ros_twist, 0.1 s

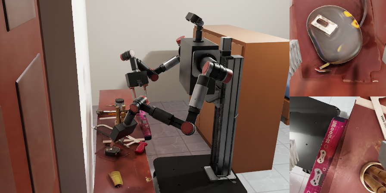R 357 -58 225, -17 44 -88, 93 36 0, 70. L 522 300 78, 33 -38 -87, -75 -67 1, 69. Camera 514 1775 889, -9 -93 -34, -99 10 0

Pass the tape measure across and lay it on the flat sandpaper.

finished: true
